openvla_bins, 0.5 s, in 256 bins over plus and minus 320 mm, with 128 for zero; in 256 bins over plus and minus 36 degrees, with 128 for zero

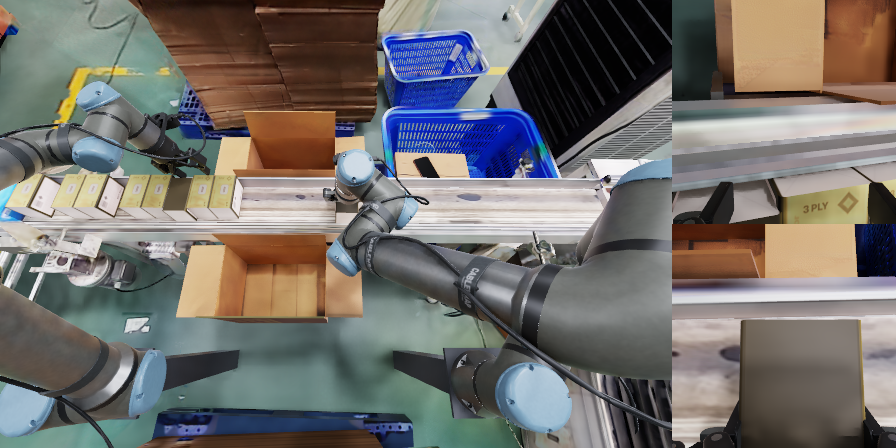R 33 -76 857, -1 11 99, 100 1 1, 68. L -441 -155 859, 28 38 88, 96 -11 -26, 87. Camera 816, 1 -39 -92

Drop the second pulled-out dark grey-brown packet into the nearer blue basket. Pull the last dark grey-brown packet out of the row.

128 127 125 127 129 128 132 128 133 124 128 128 128 255
